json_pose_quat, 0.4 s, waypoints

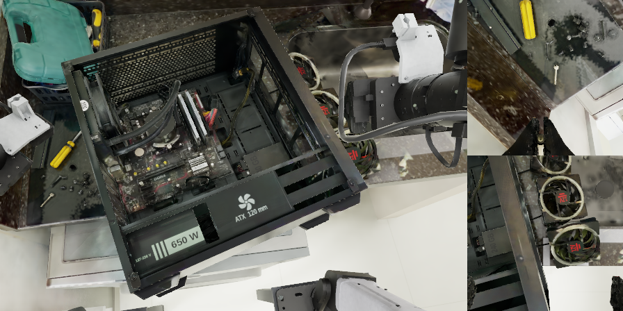R 271 -273 317, 48 -1 -88, -1 -100 0, 94. L 291 310 171, 17 8 -98, -67 -73 -18, 7. Camera 54 -1 725, 37 -11 -92, -14 -99 7
{"right": {"position": [0.271, -0.273, 0.317], "rotation": [0.003, 0.969, -0.004, 0.246], "gripper": 0.094}, "left": {"position": [0.291, 0.310, 0.171], "rotation": [0.070, -0.927, 0.364, -0.064], "gripper": 0.007}}

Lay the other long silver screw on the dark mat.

{"left": {"position": [0.284, 0.300, 0.075], "rotation": [0.022, -0.933, 0.358, -0.010], "gripper": 0.004}}
